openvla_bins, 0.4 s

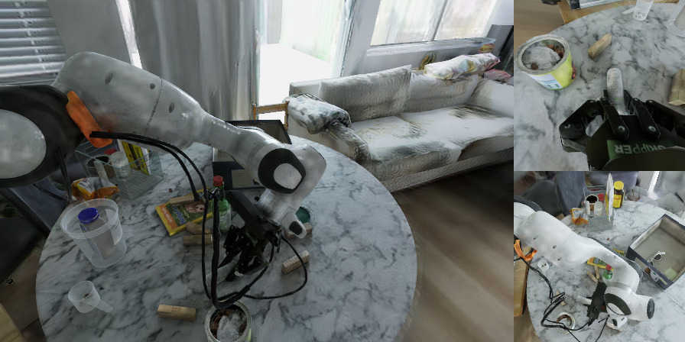R -69 238 626, -59 80 8, -55 -47 69, 29. Camera 570, 1 -82 -58

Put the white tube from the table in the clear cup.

128 128 128 128 127 127 0
